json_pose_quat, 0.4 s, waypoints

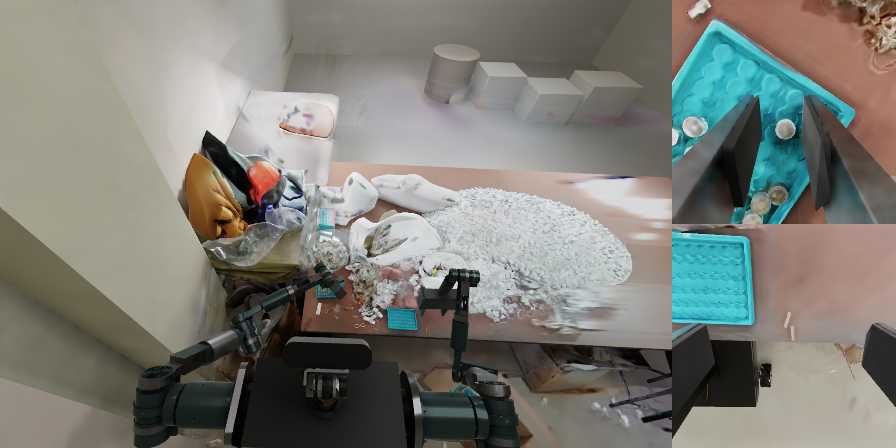R 420 -418 124, -2 -2 -100, 3 -100 2, 80. L 562 -25 23, 20 -28 -94, -80 -60 1, 21. Camera -123 -5 1278, 66 0 -75, 3 -100 3
{"right": {"position": [0.420, -0.418, 0.124], "rotation": [0.008, 1.000, 0.015, -0.011], "gripper": 0.080}, "left": {"position": [0.562, -0.025, 0.023], "rotation": [0.081, 0.883, -0.437, 0.151], "gripper": 0.021}}

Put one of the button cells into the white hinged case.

{"left": {"position": [0.561, -0.024, 0.022], "rotation": [0.078, 0.882, -0.439, 0.154], "gripper": 0.010}}
